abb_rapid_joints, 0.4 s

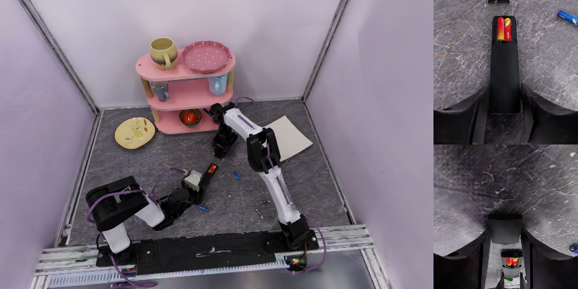R joints 24 147 131 -76 1 61, 413 -77 13, -2 0 -100, -58 -81 1, 37. L joints -59 102 19 63 -24 -8, 244 24 25, 79 -52 -32, -55 -83 0, 38. Camera -176 -25 925, 57 -3 -82, -7 -100 -1
T_ROB_R: MoveAbsJ [24.3,146.5,131.1,-75.7,0.6,60.7], vmax, fine, tool0;
T_ROB_R: g_MoveTo 37.4;
T_ROB_L: MoveAbsJ [-59.2,102.0,18.6,63.1,-24.1,-8.4], vmax, fine, tool0;
T_ROB_L: g_MoveTo 37.7;

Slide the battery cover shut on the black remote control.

T_ROB_R: MoveAbsJ [24.5,148.5,143.9,-86.6,0.6,61.0], vmax, fine, tool0;
T_ROB_R: g_MoveTo 0.0;
T_ROB_L: MoveAbsJ [-58.9,101.5,19.2,60.8,-23.1,-8.3], vmax, fine, tool0;
T_ROB_L: g_MoveTo 0.1;
